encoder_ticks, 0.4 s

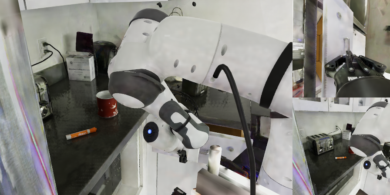R joints 36 77 -45 -123 -57 174 54, 409 -267 -126, -1 -78 -63, -29 60 -74, 9. Camera -71 489 539, 65 -63 -42, -70 -71 0
2452,2918,1538,650,1402,4027,2668,9

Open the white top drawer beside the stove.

2527,2843,1596,567,1424,3977,2691,0
